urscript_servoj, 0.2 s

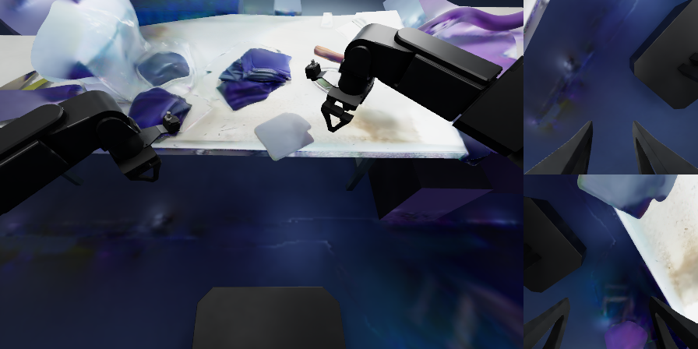R joints -59 29 67 -73 -62 16 89, 617 -162 221, 0 -1 -100, 83 -56 0, 79. L joints 34 -50 -49 101 57 -12 -89, 482 275 194, 0 0 -100, -77 -64 0, 39. Torso joints 20. Base. Camera 218 25 636, 50 0 -87, 0 -100 0
servoj([-1.0294, 0.4978, 1.1636, -1.2787, -1.0770, 0.2823, 1.5558]) # right
rq_move(53) # right
servoj([0.5900, -0.8808, -0.8551, 1.7579, 0.9945, -0.2124, -1.5503]) # left
rq_move(155) # left
set_torso([0.020])
set_base([0.000, 0.000, 0.0000])

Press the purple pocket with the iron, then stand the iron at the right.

rq_move(50) # right
rq_move(153) # left
set_base([0.010, -0.002, 0.0000])
